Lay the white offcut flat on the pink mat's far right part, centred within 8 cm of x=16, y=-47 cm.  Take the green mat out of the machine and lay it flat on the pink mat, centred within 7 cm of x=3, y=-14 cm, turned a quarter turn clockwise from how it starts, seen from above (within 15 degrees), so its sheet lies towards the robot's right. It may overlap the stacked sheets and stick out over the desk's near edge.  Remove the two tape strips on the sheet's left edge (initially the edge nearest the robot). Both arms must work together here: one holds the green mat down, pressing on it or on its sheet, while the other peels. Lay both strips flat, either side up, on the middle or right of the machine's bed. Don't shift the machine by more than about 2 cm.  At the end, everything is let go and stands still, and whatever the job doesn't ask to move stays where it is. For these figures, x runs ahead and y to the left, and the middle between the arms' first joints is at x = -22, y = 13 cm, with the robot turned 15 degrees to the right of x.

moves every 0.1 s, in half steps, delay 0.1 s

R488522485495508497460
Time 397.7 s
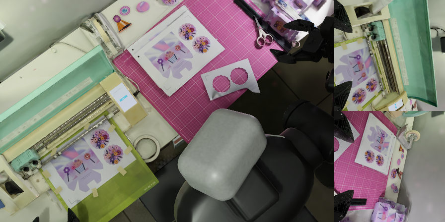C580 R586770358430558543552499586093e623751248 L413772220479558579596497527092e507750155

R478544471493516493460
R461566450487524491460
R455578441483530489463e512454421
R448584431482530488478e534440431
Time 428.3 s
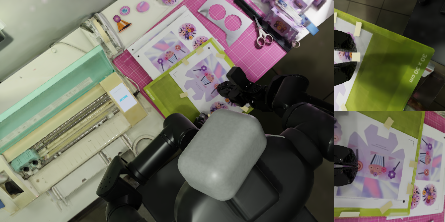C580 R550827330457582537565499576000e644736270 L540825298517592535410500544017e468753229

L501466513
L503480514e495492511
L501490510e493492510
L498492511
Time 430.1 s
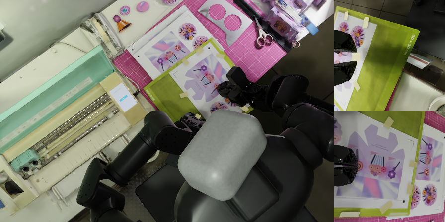C580 R550827330457582537565499576000e644736270 L522810295522591534413503550017e452744225

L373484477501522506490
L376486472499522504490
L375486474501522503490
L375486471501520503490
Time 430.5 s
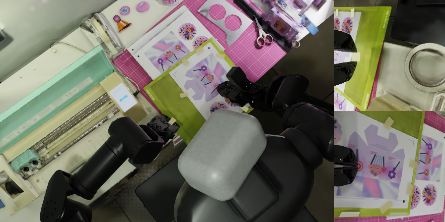C580 R550827330457582537565499576000e644736270 L498807291527591531423501563017e434729215

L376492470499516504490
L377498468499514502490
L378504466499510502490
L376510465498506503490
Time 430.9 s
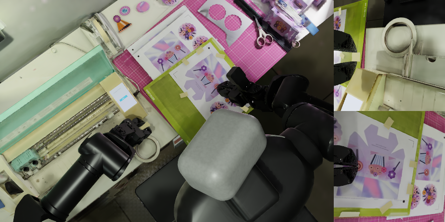C580 R550827330457582537565499576000e644736270 L474805286530591529431500572017e424715201

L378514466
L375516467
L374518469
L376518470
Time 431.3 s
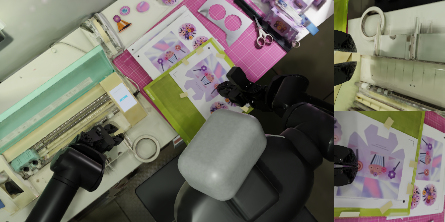C580 R550827330457582537565499576000e644736270 L454806282530591528432500574017e423709191

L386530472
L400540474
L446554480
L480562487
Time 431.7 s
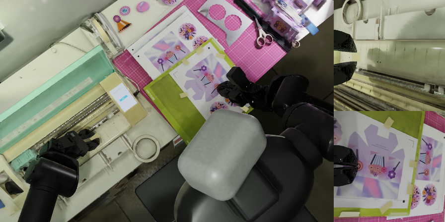C580 R550827330457582537565499576000e644736270 L432813277529591529431499572017e423708187

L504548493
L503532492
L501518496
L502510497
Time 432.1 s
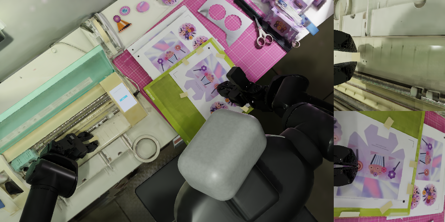C580 R550827330457582537565499576000e644736270 L432819277529591528431500573017e423710188

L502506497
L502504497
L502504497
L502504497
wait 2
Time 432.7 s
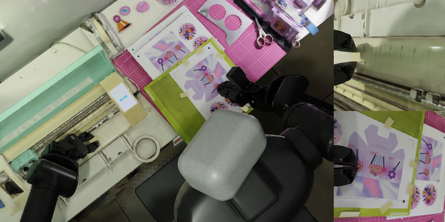C580 R550827330457582537565499576000e644736270 L433820276529591528431500573017e423711189

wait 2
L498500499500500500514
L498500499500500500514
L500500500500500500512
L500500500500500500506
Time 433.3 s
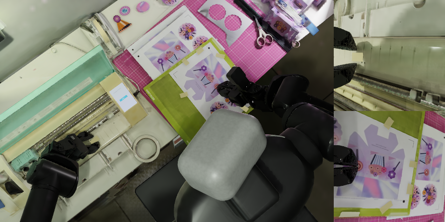C580 R550827330457582537565499576000e644736270 L433820276529592528431500573028e423711189

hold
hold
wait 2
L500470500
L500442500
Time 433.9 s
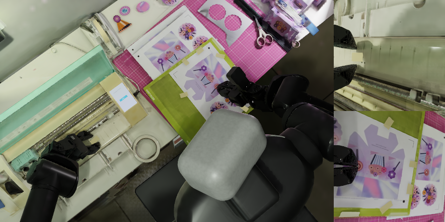C580 R550827330457582537565499576000e644736270 L433819275530592527431501573030e423710188

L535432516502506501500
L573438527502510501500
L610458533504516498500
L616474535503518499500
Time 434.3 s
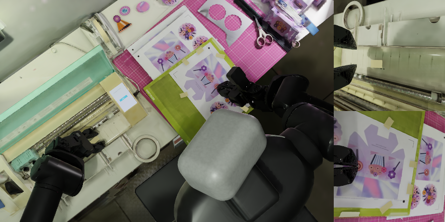C580 R550827330457582537565499576000e644736270 L445808279530592525435500576030e423708189

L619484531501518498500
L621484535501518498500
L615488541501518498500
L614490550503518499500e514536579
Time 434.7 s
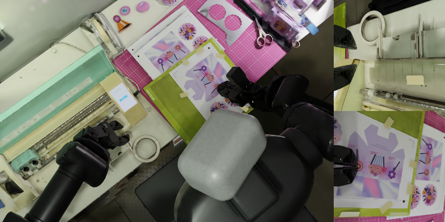C580 R550827330457582537565499576000e644736270 L468807285534592521445501583030e423711200

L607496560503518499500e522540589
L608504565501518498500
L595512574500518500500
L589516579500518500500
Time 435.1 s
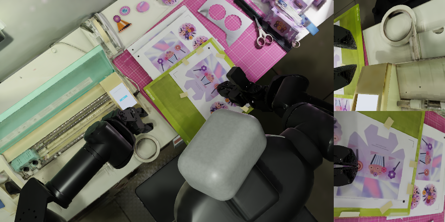C580 R550827330457582537565499576000e644736270 L488807298536592518456500590030e429718219

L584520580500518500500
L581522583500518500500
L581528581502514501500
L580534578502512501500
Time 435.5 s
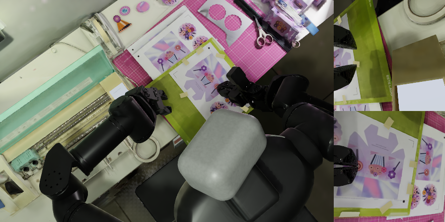C580 R550827330457582537565499576000e644736270 L503811312538592514465500594030e439722236

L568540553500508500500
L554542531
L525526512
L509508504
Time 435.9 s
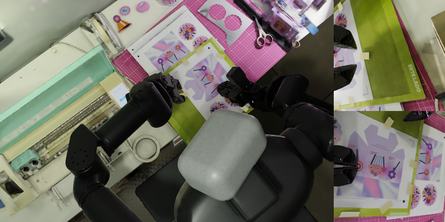C580 R550827330457582537565499576000e644736270 L515819321538592512470500595030e450726247

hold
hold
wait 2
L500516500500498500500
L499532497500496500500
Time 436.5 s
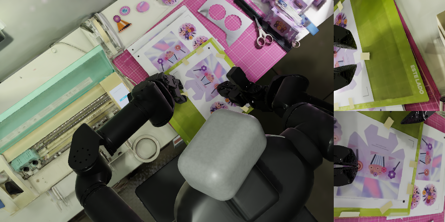C580 R550827330457582537565499576000e644736270 L515820322538592512469500595030e452727248

L500536493
L502530494498498499500
L501520498
L501516498
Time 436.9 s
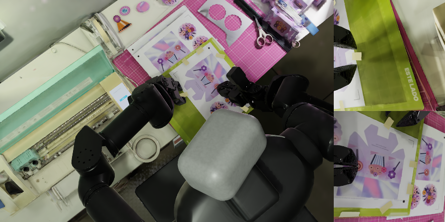C580 R550827330457582537565499576000e644736270 L515826321538592513467501594030e453729247

L503508499
L501504498
hold
hold
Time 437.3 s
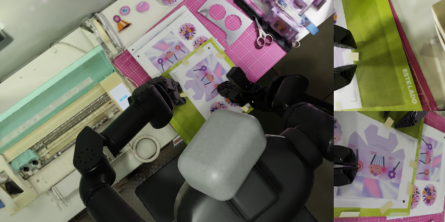C580 R550827330457582537565499576000e644736270 L515827321538592513467501594030e454730247

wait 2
L503502499500500500470
L503500499500500500470
L501500498500500500479
L500500500500498500485
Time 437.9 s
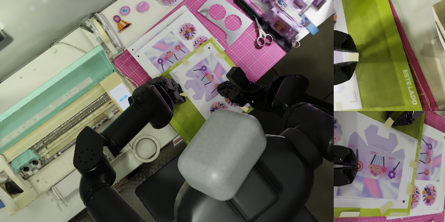C580 R550827330457582537565499576000e644736270 L515827321538592513467500595016e454730247

L500500500500500500485
L500500500500500500484
L500494500
L500488500
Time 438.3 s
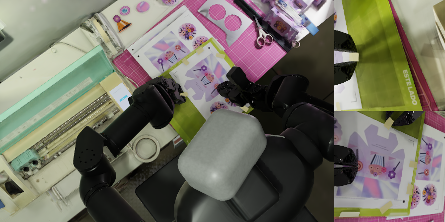C580 R550827330457582537565499576000e644736270 L515827321538592513467500594016e454730247

L500482500
L500480500
L500470500
L498458503
